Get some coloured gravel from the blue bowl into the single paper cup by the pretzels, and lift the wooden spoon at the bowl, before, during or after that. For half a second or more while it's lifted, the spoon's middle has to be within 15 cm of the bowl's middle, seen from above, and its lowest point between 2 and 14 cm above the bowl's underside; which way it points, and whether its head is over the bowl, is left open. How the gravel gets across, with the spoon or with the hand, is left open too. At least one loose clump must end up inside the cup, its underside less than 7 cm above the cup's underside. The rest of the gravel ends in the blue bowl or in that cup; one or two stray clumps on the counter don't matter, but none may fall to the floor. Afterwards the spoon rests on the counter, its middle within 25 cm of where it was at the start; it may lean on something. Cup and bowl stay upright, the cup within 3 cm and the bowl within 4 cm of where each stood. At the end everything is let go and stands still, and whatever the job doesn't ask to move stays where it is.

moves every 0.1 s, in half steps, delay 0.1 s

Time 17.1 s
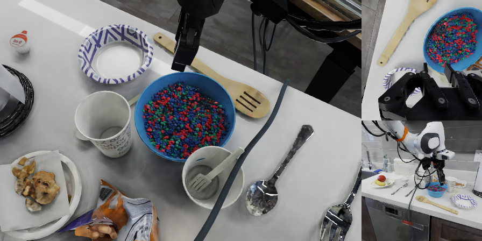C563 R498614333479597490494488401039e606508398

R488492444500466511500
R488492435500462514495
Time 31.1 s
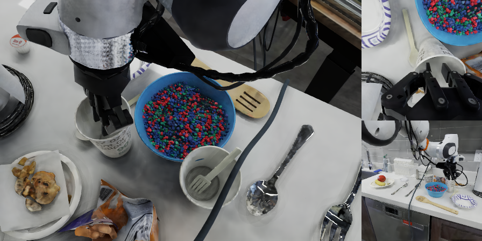C563 R468624310483598488553499415028e578537383

R504468501
R506434503
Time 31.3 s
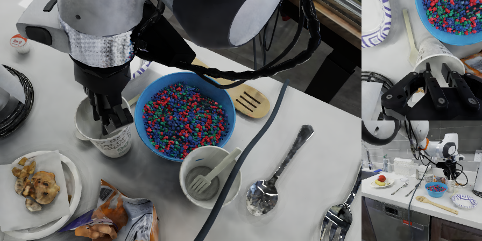C563 R468623310482598488553499415028e578537383

R509408506
R520390517
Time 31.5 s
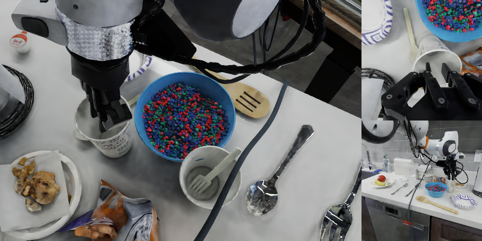C563 R468619310482597487553499415028e579535384

R527380524
R530402527
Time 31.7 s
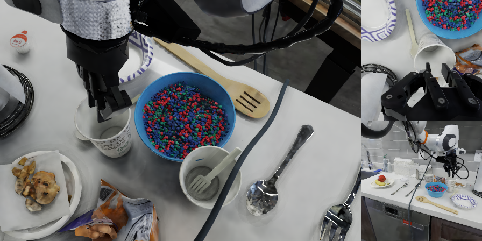C563 R469608311481597487553499415028e581531385

R531426525
R526464520
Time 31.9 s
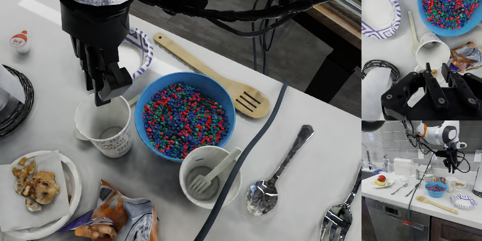C563 R470601312481597487553499415028e583528386

R518490513
R511506506
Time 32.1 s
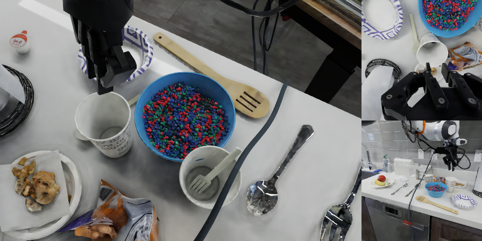C563 R472598313481597487553499415028e585526387

R507510504
R504508501
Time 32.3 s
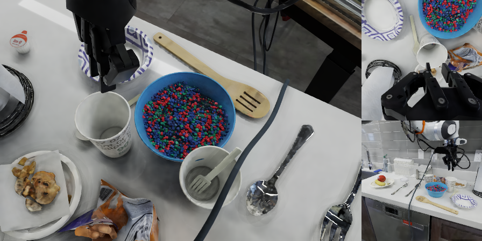C563 R473598314482597487553499415028e586525388

hold
hold
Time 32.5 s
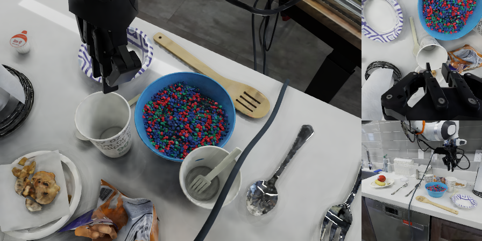C563 R473599314483598488553499415028e585525388

hold
R496498499
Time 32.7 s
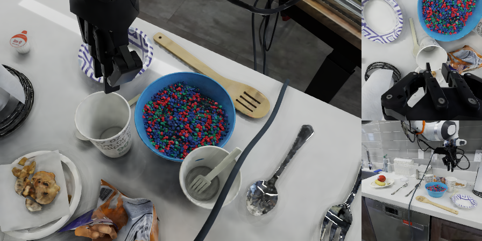C563 R474599314483598488553499415028e585525388

R494498497
R494498497
R494498497
R494500497
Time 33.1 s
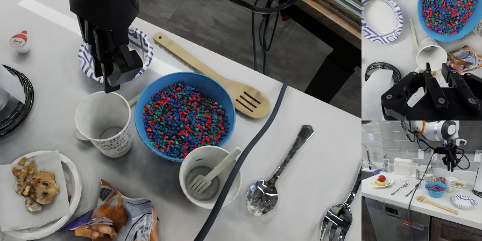C563 R474599314483598488553499415028e585525388

R494502497
R496502499
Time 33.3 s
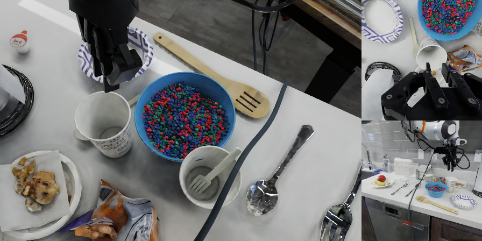C563 R473598314483598488553499415028e585525388

R497504497
R497504497
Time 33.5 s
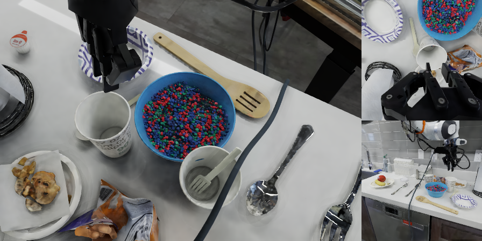C563 R473598314483598488553499415028e585525388

hold
hold
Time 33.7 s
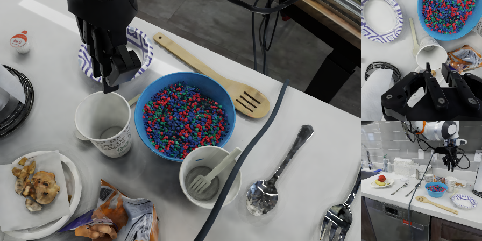C563 R473599314483598488553499415028e585526387

hold
hold
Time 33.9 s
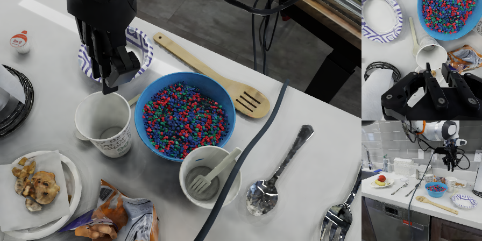C563 R473599314483598488553499415028e585526387

hold
hold
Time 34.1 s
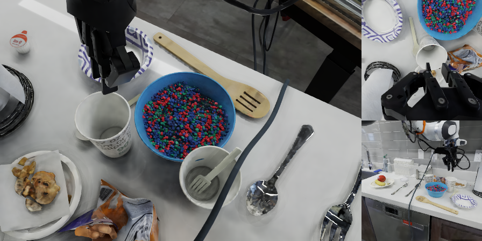C563 R473599314483598488553499415028e585526387

hold
hold
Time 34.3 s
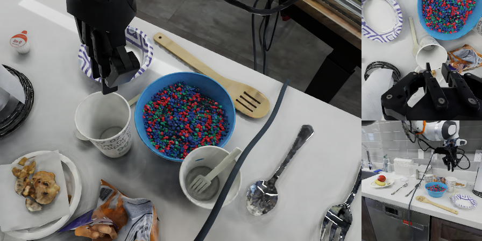C563 R473599314483598488553499415028e585526387

hold
hold
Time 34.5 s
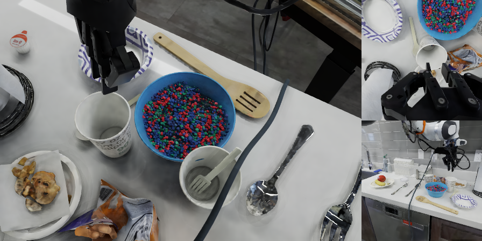C563 R473599314483598488553499415028e585526387

hold
hold
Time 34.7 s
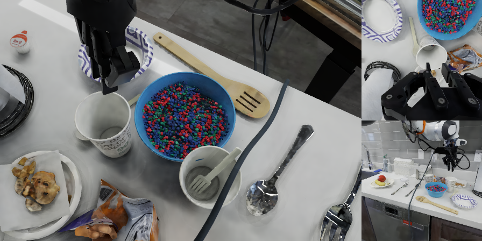C563 R473599314483598488553499415028e585526387

hold
hold
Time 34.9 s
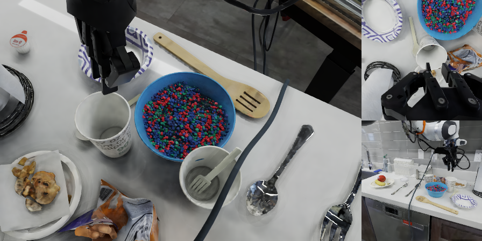C563 R473599314483598488553499416028e585526387

hold
hold
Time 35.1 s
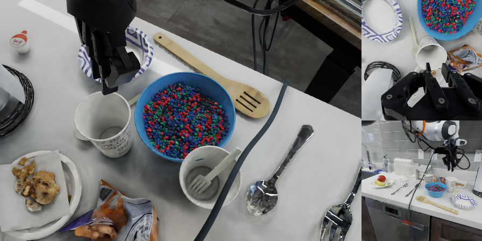C563 R473599314483598488553499416028e585526387

done
